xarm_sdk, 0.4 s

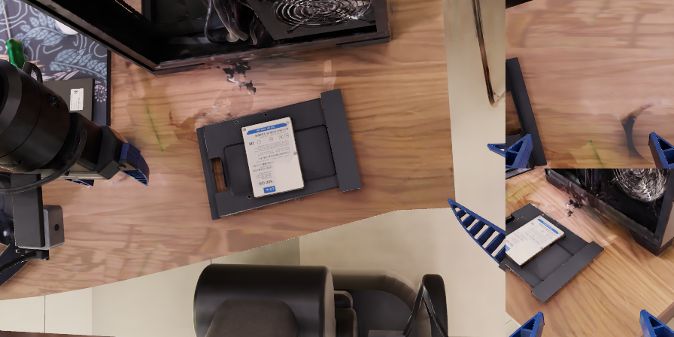R 187 -309 148, 54 71 -45, 79 -61 -3, 63. L 213 114 123, -23 -2 -97, 3 100 -3, 76. Camera 157 -225 697, 10 26 -96, -3 -96 -27
right.set_servo_cartesian([186.7, -309.2, 148.4, -176.8, -63.1, 49.4])
right.set_gripper_position(522)
left.set_servo_cartesian([213.4, 114.3, 123.2, -178.5, -13.4, 178.0])
left.set_gripper_position(629)

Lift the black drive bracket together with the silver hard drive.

right.set_servo_cartesian([172.8, -283.0, 135.5, -177.3, -64.9, 57.6])
right.set_gripper_position(431)
left.set_servo_cartesian([224.9, 54.3, 107.3, -180.0, -12.8, 141.2])
left.set_gripper_position(617)
